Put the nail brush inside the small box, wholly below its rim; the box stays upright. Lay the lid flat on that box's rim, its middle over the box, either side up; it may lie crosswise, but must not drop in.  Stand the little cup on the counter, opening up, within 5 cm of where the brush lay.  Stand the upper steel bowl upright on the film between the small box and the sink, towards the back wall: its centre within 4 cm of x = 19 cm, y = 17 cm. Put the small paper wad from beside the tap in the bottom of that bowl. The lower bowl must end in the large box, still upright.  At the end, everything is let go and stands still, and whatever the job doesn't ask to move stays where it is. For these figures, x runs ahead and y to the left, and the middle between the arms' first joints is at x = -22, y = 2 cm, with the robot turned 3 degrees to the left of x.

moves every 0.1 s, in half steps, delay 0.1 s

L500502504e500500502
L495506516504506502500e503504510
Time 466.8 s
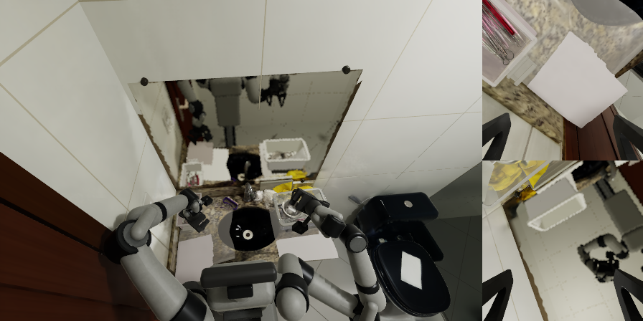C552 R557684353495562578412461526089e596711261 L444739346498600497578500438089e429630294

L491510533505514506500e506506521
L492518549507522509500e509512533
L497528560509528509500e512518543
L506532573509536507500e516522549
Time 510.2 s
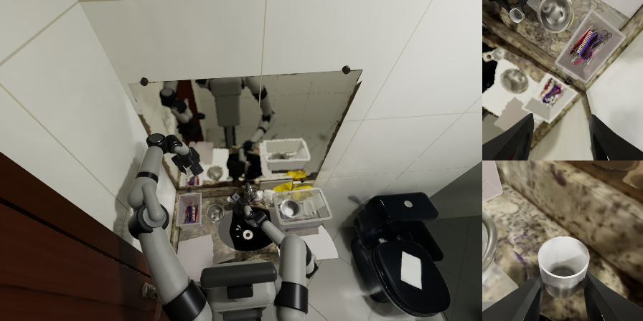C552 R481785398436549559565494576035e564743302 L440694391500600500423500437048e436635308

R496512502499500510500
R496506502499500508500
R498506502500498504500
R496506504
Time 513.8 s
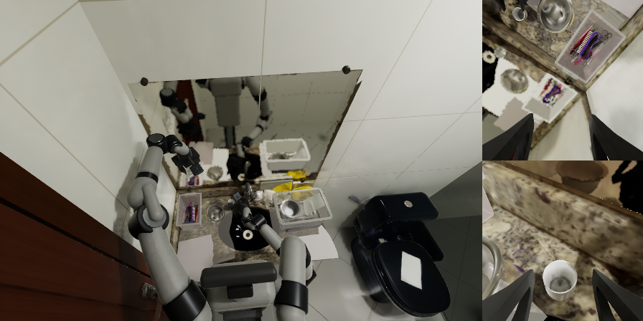C552 R483777395444546569576497565051e563746296 L440694391500600500423500437048e436635308

R525494460507478483500
R526484454508470481500
R534478459512466477500
R535478471514466477500
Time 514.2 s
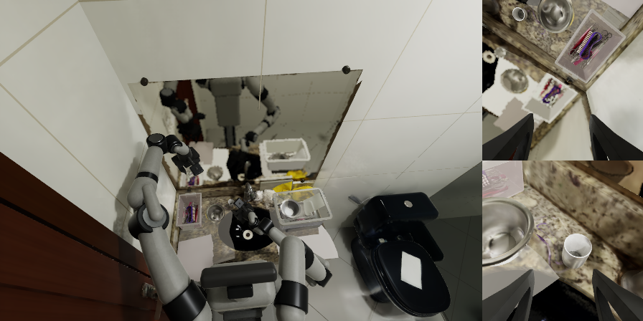C552 R487775384437551559562488577051e576738295 L440694391500600500423500437048e436635308

R532476477514466477500
R532474479514466475500
R530472482514466475500
R529474484514466477500
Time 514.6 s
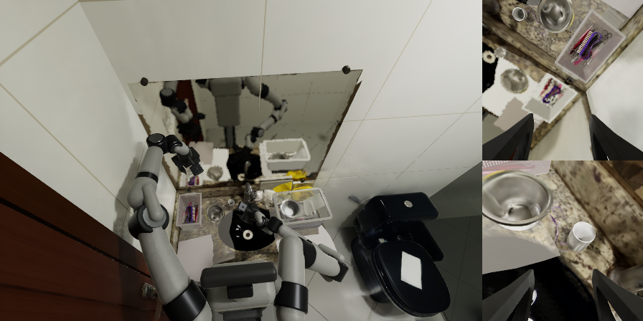C552 R494772378432557546540476588051e588725297 L440694391500600500423500437048e436635308

R529474486516464477500e538416523
R531474487514464477500e534412525
R535472495514466477500
R534474501516466475500
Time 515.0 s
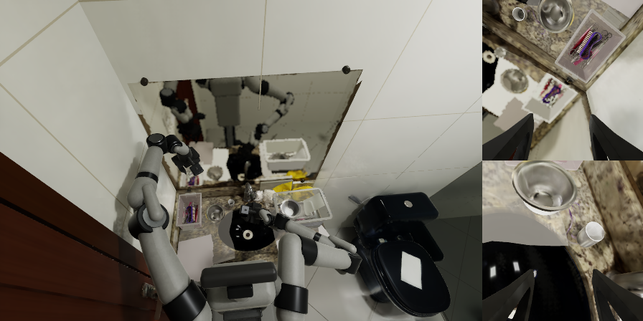C552 R499767374431564533514466593051e595711301 L440694391500600500423500437048e436635308

R530478498514464477495
R528476500514466477495
R532476505514466477490e507440515
R534478507514466477492e505440514
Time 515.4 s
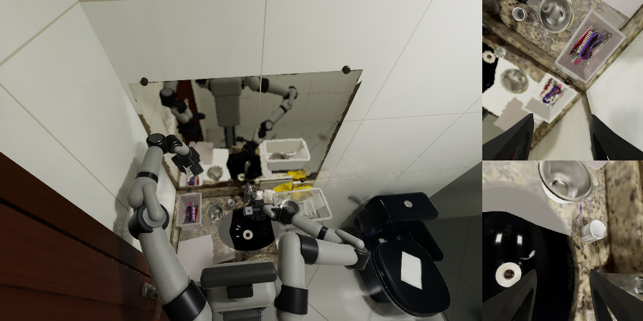C552 R504763372433571522487460591045e598700303 L440694391500600500423500437048e436635308

R535478511516466475495
R533478511516464475500
R531480511512464477500
R535480515514466477500
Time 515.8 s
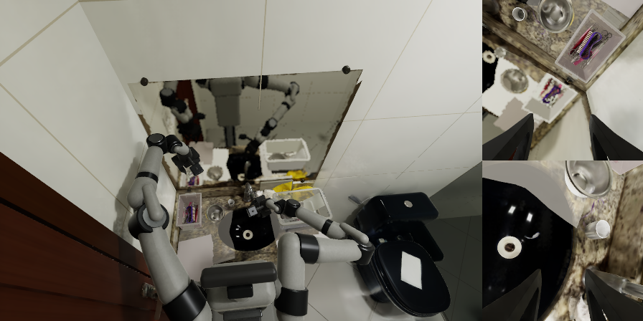C552 R509759373440579512460458581038e598692305 L440694391500600500423500437048e436635308

R533478517514466475500
R531480513514464475500
R531480519514466477500
R527482518512466479500
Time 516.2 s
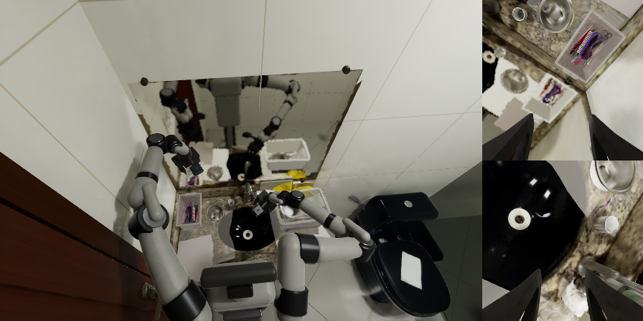C552 R516755375451587504436461566038e598689307 L440694391500600500423500437048e436635308

R526484520514466477500
R526484522514464477500
R524488526512464477500
R524490530514466477500
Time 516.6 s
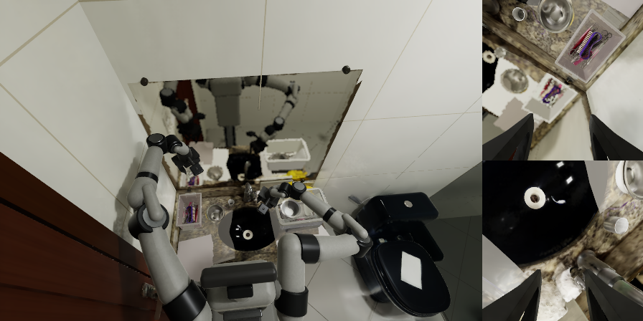C552 R523752378465594499416469544038e595689312 L440694391500600500423500437048e436635308

R519496536514466477500
R519500542514466477500
R511514557514466479500
R503522564512468481500
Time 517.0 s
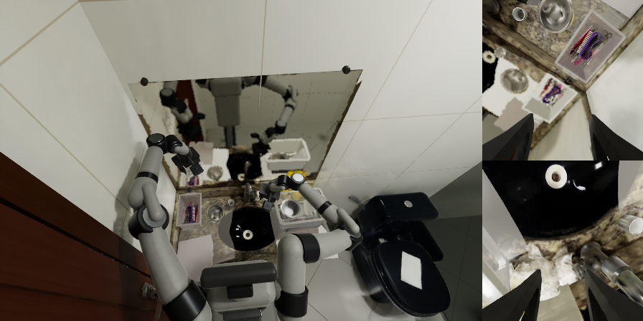C552 R526753384477597499405478524038e591692318 L440694391500600500423500437048e436635308

R496518550509478485500
R491512539507484489500e461500537
R497512540507486491500e463494533
R499514538507488491500
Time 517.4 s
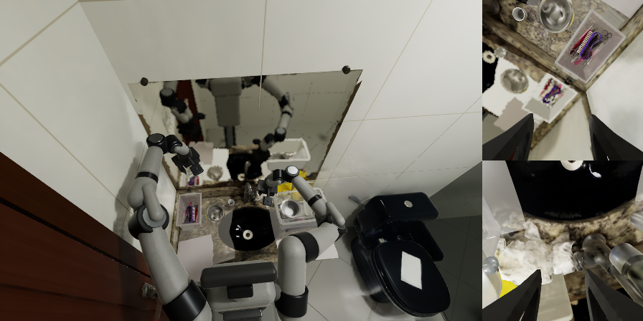C552 R526757394485599500402485510038e582696326 L440694391500600500423500437048e436635308

R494512530507490493500
R496510524506490495500
R500506522504492494500
R500504520504494494500
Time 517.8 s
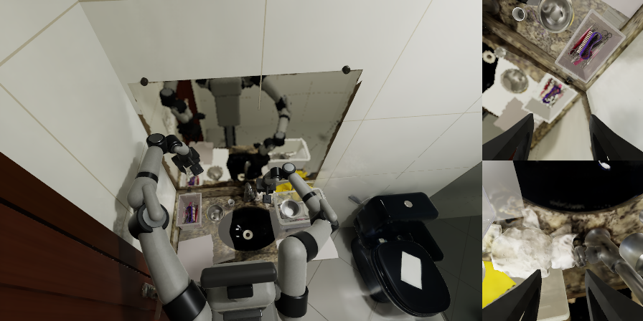C552 R526760398488599501401488504038e576698330 L440694391500600500423500437048e436635308

R498504520504494494500
R501504518504494494500e481490514
R501506518504494494500e483490513
R501502514504494494500
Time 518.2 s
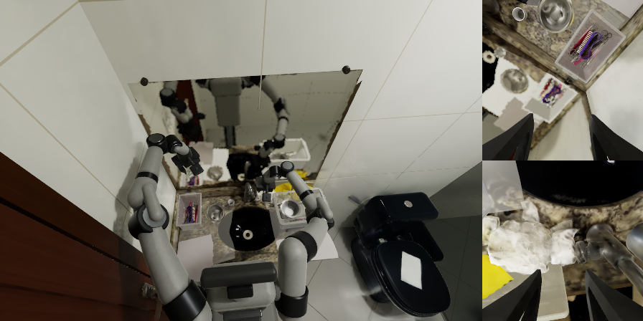C552 R526761401490599501401490502038e573698333 L440694391500600500423500437048e436635308

R499500508504496496500
R501498506
R503500506
R504498504
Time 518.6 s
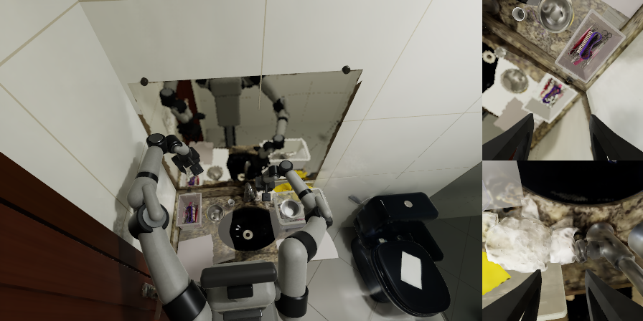C552 R525762402491600502400491501038e572697334 L440694391500600500423500437048e436635308

R504498504
hold
hold
hold
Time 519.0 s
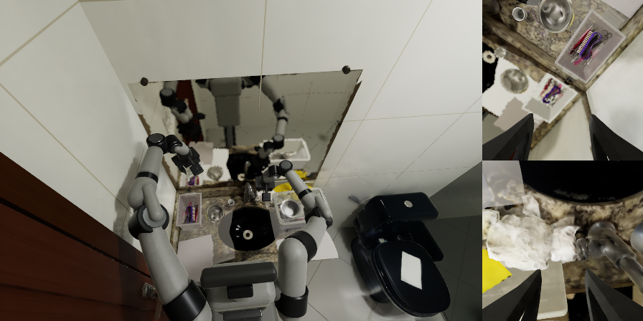C552 R526762402492600503400492500038e572698334 L440694391500600500423500437048e436635308

hold
R497528508502498504500
R493558513501498506500
R490560501498500506500
R484560495498500506500
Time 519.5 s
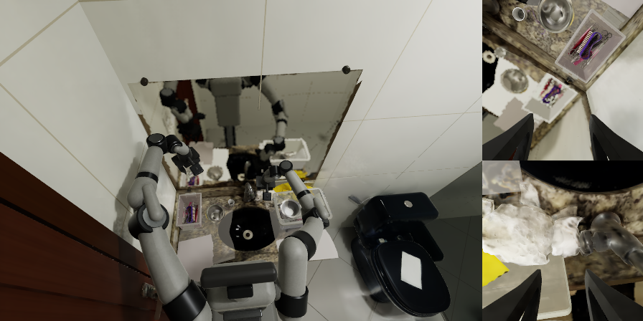C552 R526767405490599506401490499038e570702334 L440694391500600500423500437048e436635308

R489554507503500506500
R491546509506502504500
R490544497504502502500
R492538499506500502500
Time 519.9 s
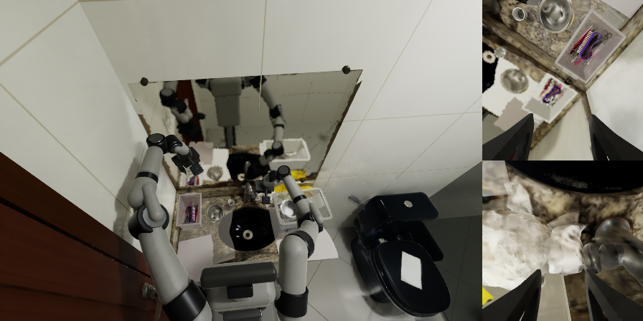C552 R525776406487599508401487499038e567709333 L440694391500600500423500437048e436635308

R491530507508502505500e499516494
R494530505506502502500e499512494
R498530504506502500500
R500532506508502501500
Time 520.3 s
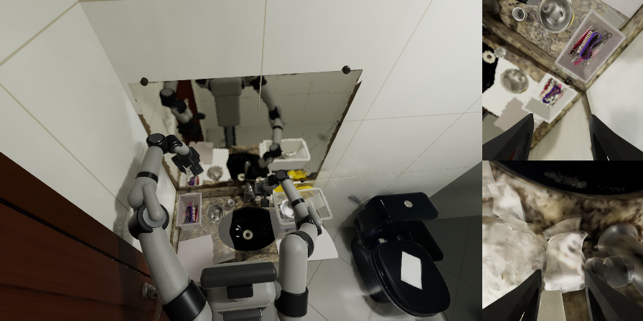C552 R524782408486598513401486498038e566714331 L440694391500600500423500437048e436635308

R494532503508502503500
R492520501
R494506501
R496500504500500500495
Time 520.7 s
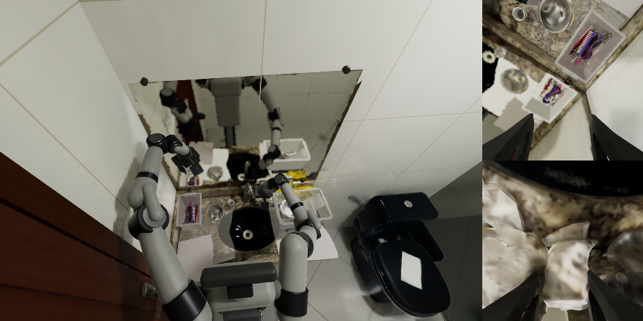C552 R524787408486598517401486498038e566717330 L440694391500600500423500437048e436635308

R496500504500502500495
R498500502500502502492
R498500500500500502492
R498500500500500500492
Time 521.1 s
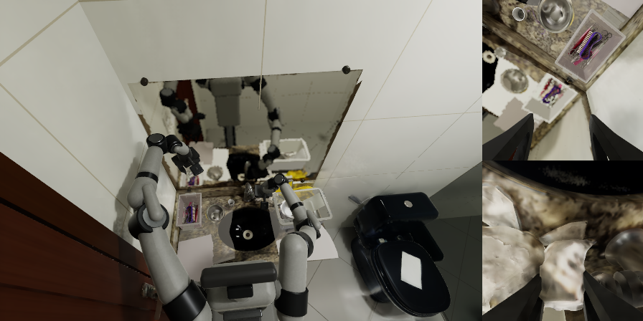C552 R524787408485597517401485498028e566717330 L440694391500600500423500437048e436635308

R500500500500500500492
R500500500500500500492
R498502500500500500492
R500502500500500500495
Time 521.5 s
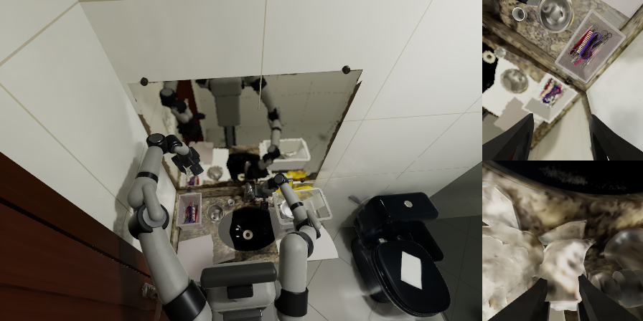C552 R524787408485597517401485498020e566717330 L440694391500600500423500437048e436635308

R500500500500500500495
R500482500500500500506
R500464500
R500442496496500500500
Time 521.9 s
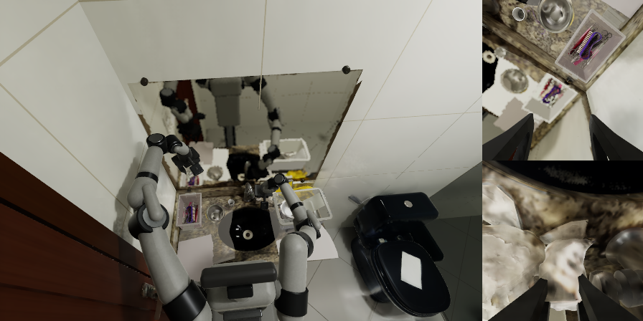C552 R524786408486597517401486498020e566716330 L440694391500600500423500437048e436635308

R502432494492500499500
R505418488484498499500
R508406481478494496500
R511436493486496497500
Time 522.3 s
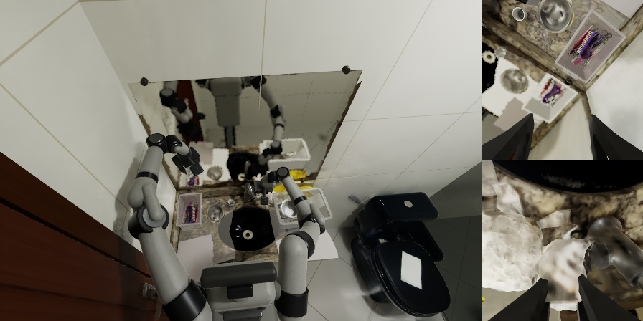C552 R523772406486599508401486499020e568709332 L440694391500600500423500437048e436635308

R508470505
R502500494
R499506490
R497502492
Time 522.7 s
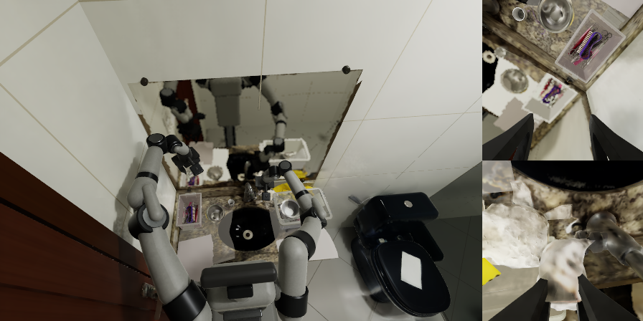C552 R525766407488599506401488499020e568702335 L440694391500600500423500437048e436635308

R499500494
R498502496
hold
hold
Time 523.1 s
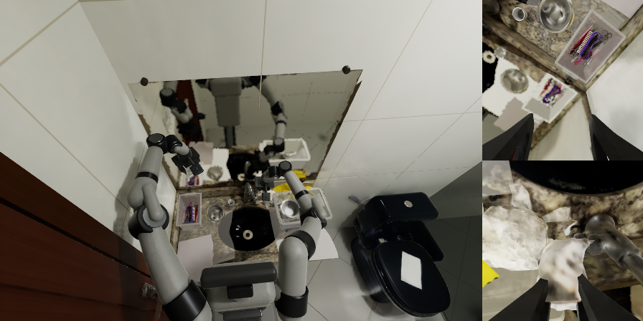C552 R524766406487599505401487499020e569702334 L440694391500600500423500437048e436635308

hold
R502492470
R503486440502498500500
R514482431
R524492458
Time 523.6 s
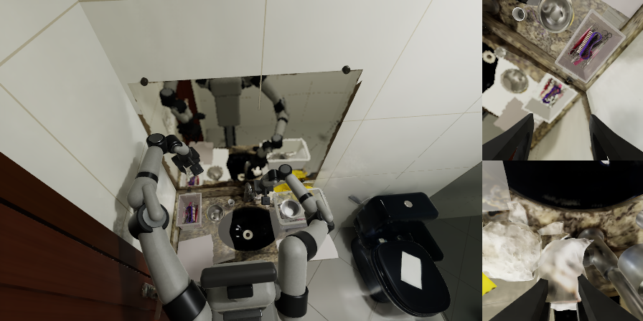C552 R523764398486599505401486496019e576701330 L440694391500600500423500437048e436635308

R520492457
R509486445502502500500
R508484430504498500500
R512492457
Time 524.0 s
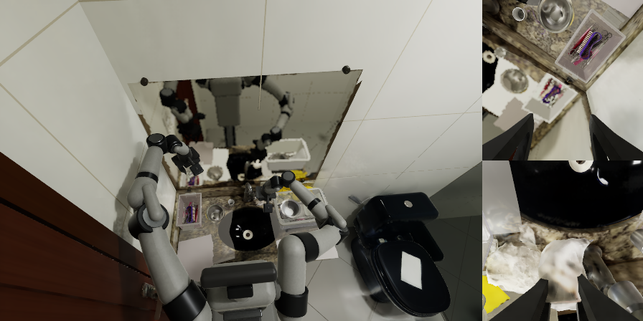C552 R525761387487599507401487495019e585698323 L440694391500600500423500437048e436635308

R489496459
R466492453502500502500
R455490440
R452498470502498500500
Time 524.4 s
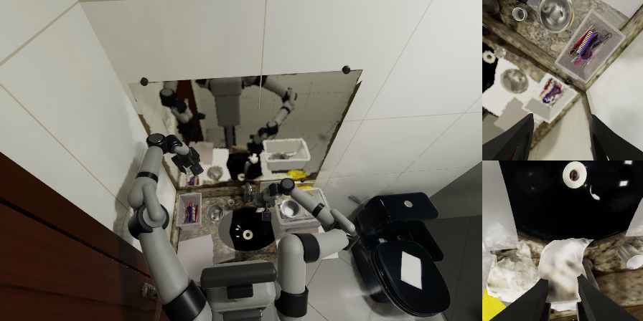C552 R520759376486599508401486494019e590695318 L440694391500600500423500437048e436635308

R442506495
R425508506504498502500
R445504508506498502500
R451504514506500500500
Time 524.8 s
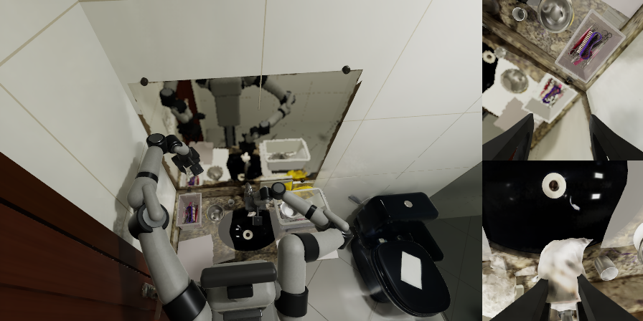C552 R508760372484599506402484492019e586700320 L440694391500600500423500437048e436635308

R444510517506500497500
R425510514508498499500
R447502514508498501500
R451502516506500500500
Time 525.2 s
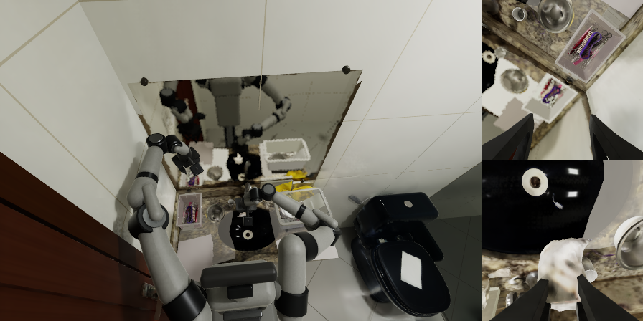C552 R496762373484598507402484491019e579705325 L440694391500600500423500437048e436635308

R442510519506500499500e455506530
R424510516506498499500e445506536
R444496519508498503500
R446494522510500503500
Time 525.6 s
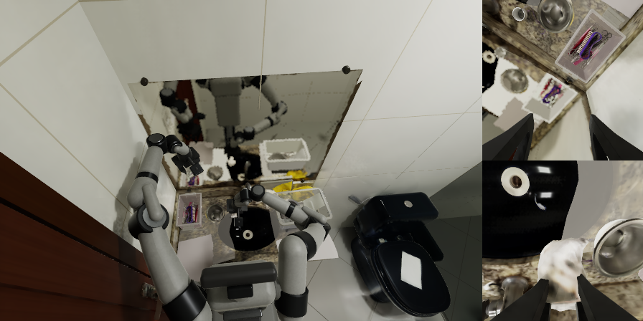C552 R485765373484599507402485490019e571708329 L440694391500600500423500437048e436635308

R438504519508500499500
R422506516506498500500e437504529
R443500513506498500500e456492522
R448504520508500503500
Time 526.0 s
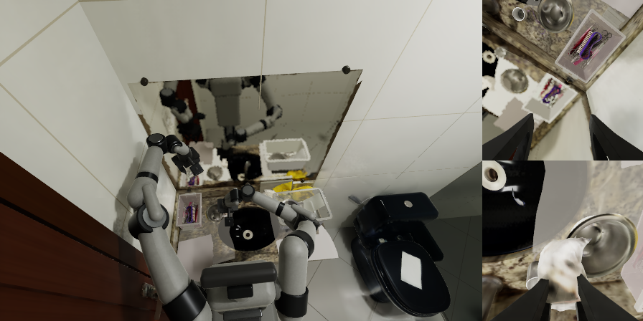C552 R474767374484598508402485488019e562710333 L440694391500600500423500437048e436635308

R438516521508500503500
R429524514508500503500
R445536508506498502500
R469544509e468512503
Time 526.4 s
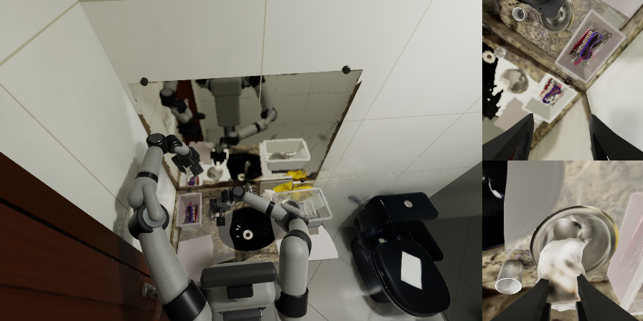C552 R462771377483598511402485488019e552712336 L440694391500600500423500437048e436635308

R485544509
R491524507
R489514509
R491518511
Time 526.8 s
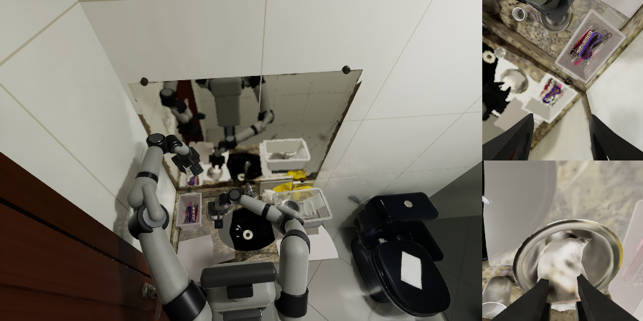C552 R461778377484598510402485488019e549714336 L440694391500600500423500437048e436635308

R495522510
R496520506
R494514505
R493512507
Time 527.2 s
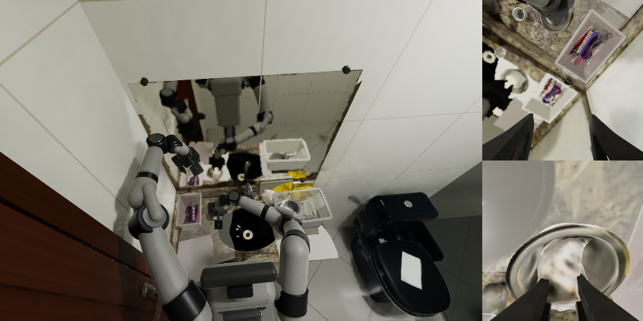C552 R460782377484598511402485489019e548716335 L440694391500600500423500437048e436635308

R493514507
R496514506
R496510506
R495504508
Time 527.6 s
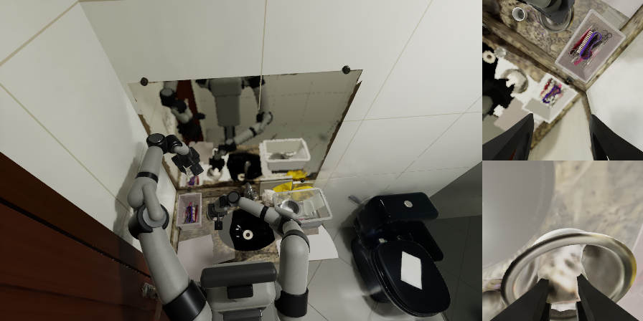C552 R460785377484598510402485489019e547717335 L440694391500600500423500437048e436635308

R495498508
R495498508
R495498508
R495498508
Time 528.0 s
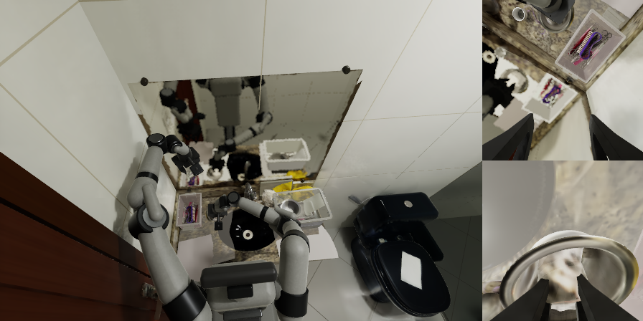C552 R460786377484598511402485489019e546717335 L440694391500600500423500437048e436635308

R498498506
R498498504
hold
hold
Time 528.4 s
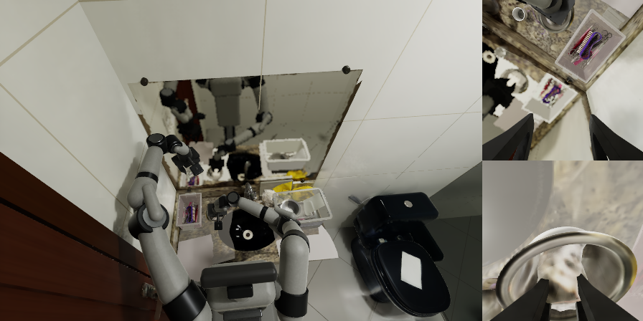C552 R460785378483598512402485488019e546717335 L440694391500600500423500437048e436635308

hold
hold
R502500500500500500526
R500500500500500500526
R500500500500500500515
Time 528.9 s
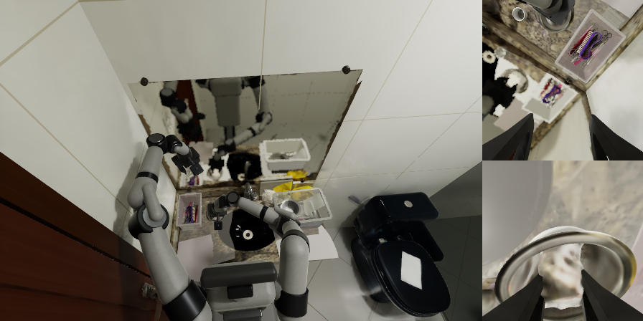C552 R459785378483598512402485488036e546717335 L440694391500600500423500437048e436635308

hold
hold
hold
hold
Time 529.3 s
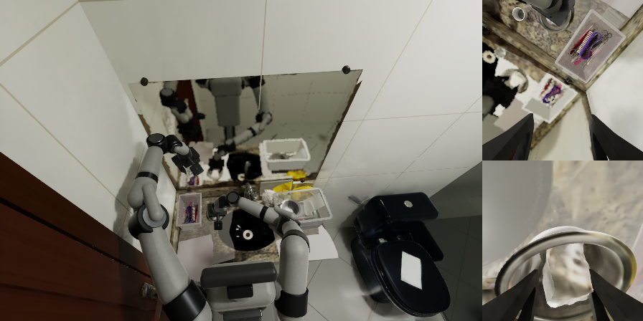C552 R459785378483598512402485488043e547716335 L440694391500600500423500437048e436635308

R500452500
R500404500
R500422500
R506474504
R512512495494504498500
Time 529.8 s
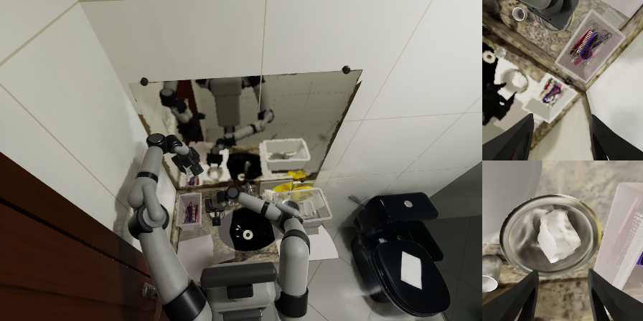C552 R458772379482597515402484485043e548712337 L440694391500600500423500437048e436635308

R509510493494502498500
R504504494
R504502494
R504502496
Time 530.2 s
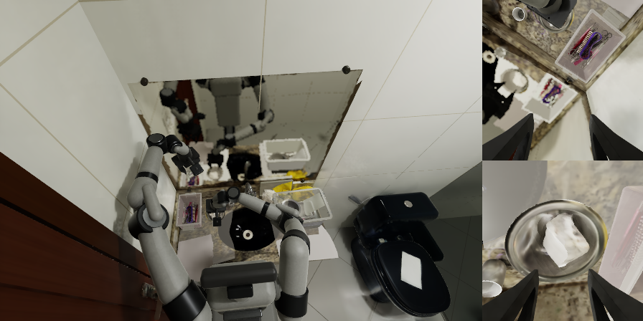C552 R459773378483598513402485486043e548713337 L440694391500600500423500437048e436635308

hold
hold
hold
R526488500504500498500
R554476498510502497500
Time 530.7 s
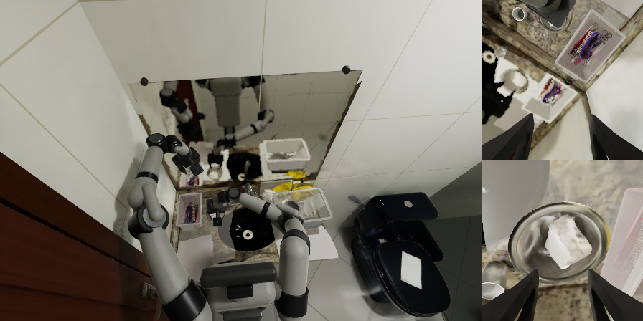C552 R460773378483598513402485487043e550712336 L440694391500600500423500437048e436635308

R570472502512502497500
R572472504510502497500
R572472504510502495500
R570472504512502497500
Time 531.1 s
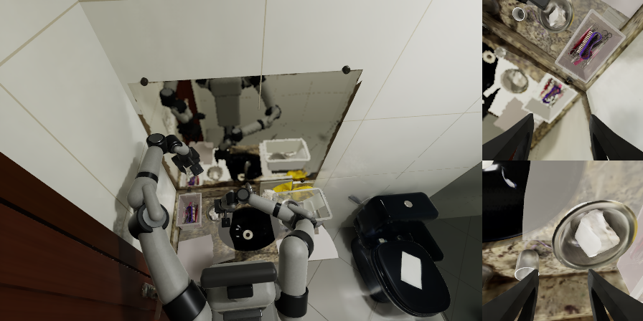C552 R473768377485597520402488487043e562709333 L440694391500600500423500437048e436635308

R572472506512500497500
R572474508512500497500
R567474510512500497500
R569474512514500497495
